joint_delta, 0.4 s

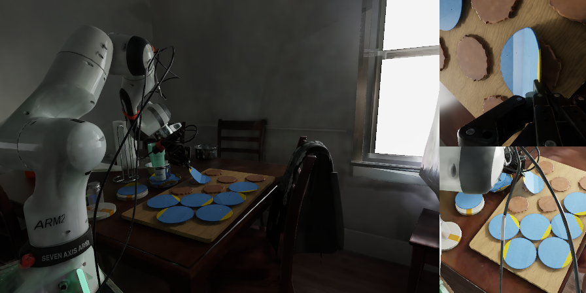R joints 26 37 13 -97 -53 126 28, 610 325 88, 39 -39 -84, -58 60 -55, 2. Camera -123 -622 437, 69 69 -21, 70 -71 -4

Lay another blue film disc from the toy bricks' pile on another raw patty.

R499520501510493501502498
